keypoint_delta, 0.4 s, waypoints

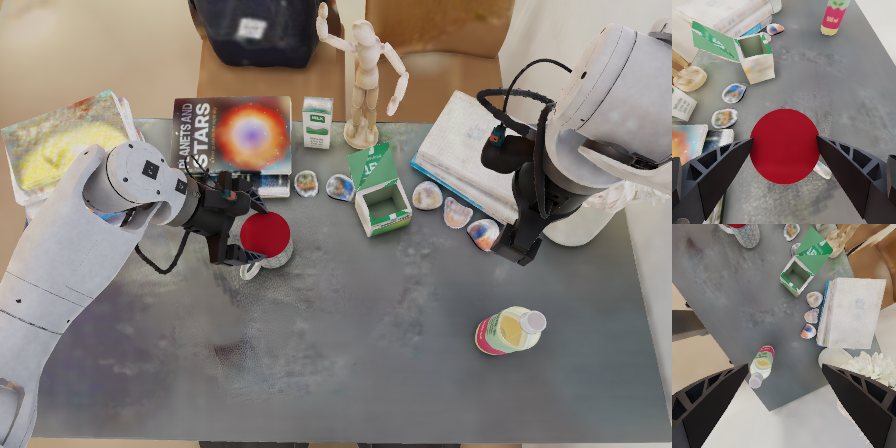R 232 546 201, 0 100 0, 49 0 87, 88. L -124 763 256, 57 82 0, 0 0 -100, 85. Camera 866, 0 94 34, 100 -1 0

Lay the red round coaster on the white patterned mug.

R500500500498500496502500504 L499499501500500516500499487
